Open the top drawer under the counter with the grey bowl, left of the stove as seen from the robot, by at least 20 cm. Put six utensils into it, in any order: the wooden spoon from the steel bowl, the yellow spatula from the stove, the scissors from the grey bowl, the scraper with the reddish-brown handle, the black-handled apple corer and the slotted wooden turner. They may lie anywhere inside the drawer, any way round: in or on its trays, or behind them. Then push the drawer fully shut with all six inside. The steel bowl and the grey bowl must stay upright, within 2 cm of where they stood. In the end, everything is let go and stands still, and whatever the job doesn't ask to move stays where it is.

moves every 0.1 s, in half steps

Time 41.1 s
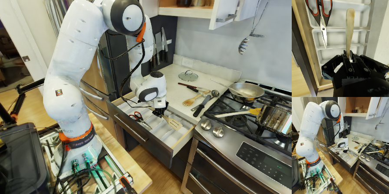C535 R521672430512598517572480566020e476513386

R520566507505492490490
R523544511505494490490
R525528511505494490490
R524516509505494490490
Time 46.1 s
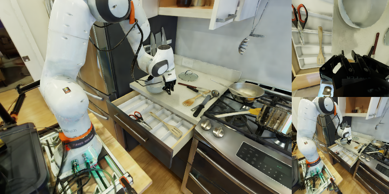C535 R541640462520596522560471574035e464506390

R610516648498492492500
R612516650498492492500
R612514650498492492500
R612514648499492490500
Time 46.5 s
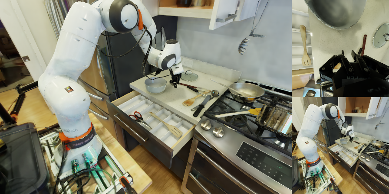C535 R555638481521595523557469576035e469516399

R603516636499492490500
R594520623499492490500
R577524604498494492500
R565524590498494492500
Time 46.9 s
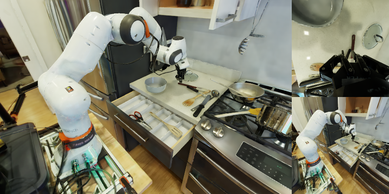C535 R566636495522595524554468578035e474528405

R552526575496494492500
R543524564496496492500
R533524556498496492500
R525524549498496494500
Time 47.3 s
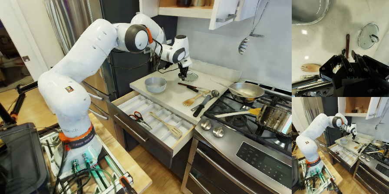C535 R572636501523594524553467578035e477536408

R516524539498496494500
R511524529496496494500
R505524522496496494500
R501524520496498494500
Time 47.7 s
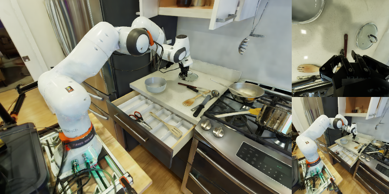C535 R574636504523594524553467578035e478539409

R499524518498498496500
R499524516
R499522514
R501516510
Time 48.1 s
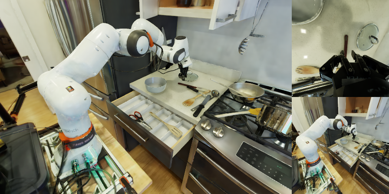C535 R573638505524594523552467579035e478541410

R504508506
R504500502
R504496500
R502494498
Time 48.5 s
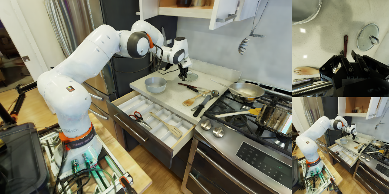C535 R574639506525594523551467579035e478543411

hold
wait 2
R504518506500500498500
R509536515498500496500
R515554519
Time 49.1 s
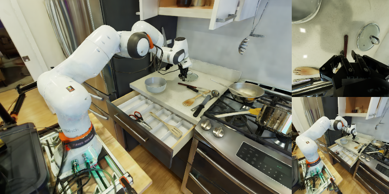C535 R574641506525594523551467579035e478545412

R519562523
R519558523
R519550521
R517538519
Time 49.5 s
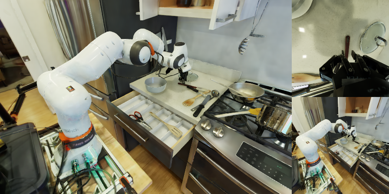C535 R576649508526594522551467579035e479553413

R515530517
R513524513
R510518509
R508518504
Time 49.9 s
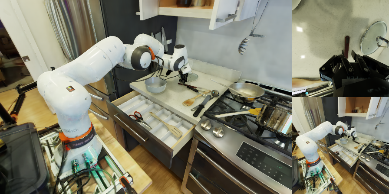C535 R577652510527593523550466579035e480559414

R506518502
R504520500
R504520500
R502516498
